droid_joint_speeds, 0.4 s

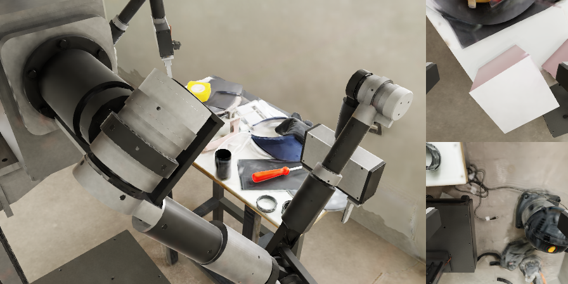R joints 127 -74 -83 -107 15 145 -2, 397 -421 166, 0 0 -100, -2 -100 0, 82. L joints -116 -92 114 -113 -14 132 -6, 480 317 158, 6 -6 -100, -44 -90 2, 82. Camera -158 -720 795, 49 61 -62, 78 -63 0

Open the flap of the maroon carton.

[0.00, 0.00, 0.00, 0.00, 0.00, 0.00, 0.00, 0.00, 0.03, -0.07, 0.20, 0.06, 0.00, -0.21, 0.29, 0.01]
